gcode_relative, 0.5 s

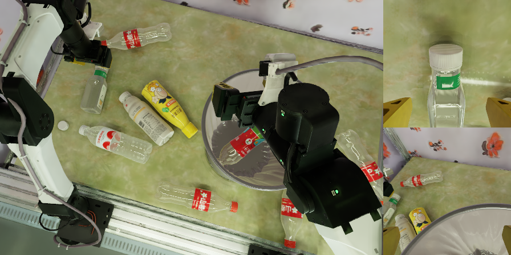R 354 -53 328, 72 48 -51, 43 -87 -22, 92. L 420 381 95, -1 -1 -100, 11 -99 1, 65. Camera 135 0 773, 24 6 -97, 26 -97 1

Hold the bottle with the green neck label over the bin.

T1 G91 G1 X0.1 Y0.0 Z0.1 A-0.1 B0.1 C0.0 S92.9
T2 G91 G1 X-2.4 Y-0.4 Z-35.9 A-0.3 B0.3 C-0.3 S64.8
